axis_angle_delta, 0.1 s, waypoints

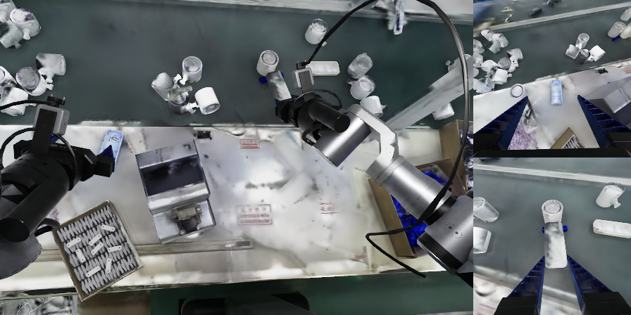R 550 -61 29, 69 20 -69, 28 -96 1, 45. L 379 411 152, 68 -15 -72, -21 -98 0, 103. Camera 144 212 824, 28 -16 -95, -5 -99 15

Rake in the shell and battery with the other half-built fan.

right position: -3.0 -1.5 -0.1; rotation: 0.08 -0.42 0.90 0.4; gripper: 0.0
left position: 0.0 0.0 0.0; rotation: 0.31 0.02 0.95 0.6; gripper: 10.3
